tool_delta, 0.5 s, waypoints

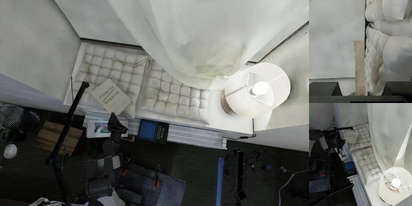R -235 916 155, 18 6 98, 0 100 -6, 21. Camera 1046, 0 97 24, 100 0 0

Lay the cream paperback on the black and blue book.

R692490471497463494479
